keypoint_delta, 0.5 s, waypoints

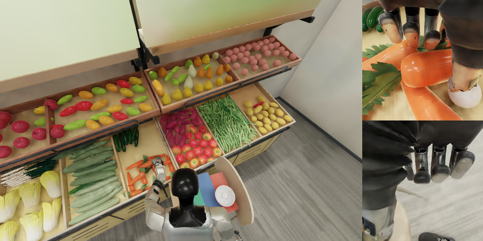R 284 1263 32, -55 80 25, -83 -56 -4, 72, tips -17 -65 142, -16 -158 135, 5 -90 98, 16 -92 90, 31 -99 81. L -208 1117 448, -9 99 -5, -37 1 93, 43, tips -17 80 138, -18 137 134, -3 95 93, 11 100 86, 25 101 78. Camera 1411, -2 78 63, 100 3 0

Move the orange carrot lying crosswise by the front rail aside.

R500500500 L505453500517499461484500540t500500500
